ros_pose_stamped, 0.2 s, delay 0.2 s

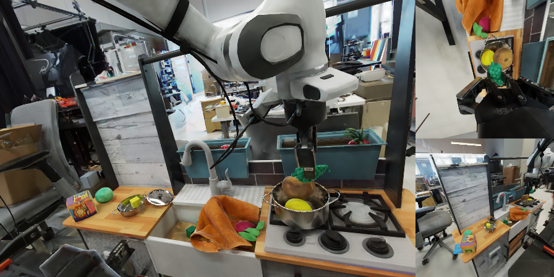R 629 -417 292, 8 -4 -100, 99 -9 8, 38. Camera 188 -407 537, 85 42 -31, 38 -90 -20
pose: {position: {x: 0.6292, y: -0.4174, z: 0.2916}, orientation: {x: 0.739, y: 0.672, z: 0.017, w: 0.041}}
gripper: {position: 0.0379}

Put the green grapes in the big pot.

pose: {position: {x: 0.6270, y: -0.4191, z: 0.2909}, orientation: {x: 0.736, y: 0.676, z: 0.016, w: 0.041}}
gripper: {position: 0.0000}
